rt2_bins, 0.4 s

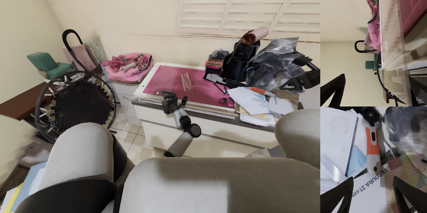R 510 -595 123, 55 9 -83, 38 -91 15, 55. L 524 47 33, 84 54 -2, -2 -1 -100, 77. Base. Camera 66 63 429, 70 1 -72, 0 -100 -1

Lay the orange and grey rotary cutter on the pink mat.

0 128 128 128 128 128 128 100 112 156 125 126 127 114 34 128 128 128
